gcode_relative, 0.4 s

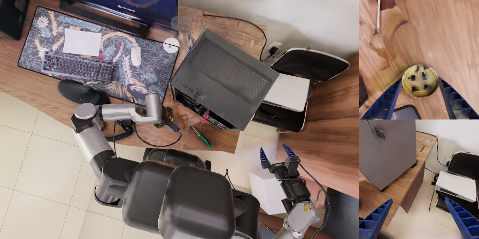R 247 -407 202, 75 33 -58, 42 -91 2, 102. L 252 143 21, -7 -16 -98, -93 37 1, 69. Camera 215 54 1076, 6 1 -100, 26 -96 0

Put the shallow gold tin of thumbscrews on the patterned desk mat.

T2 G91 G1 X0.6 Y-0.1 Z6.1 A0.1 B-0.1 C0.0 S60.1
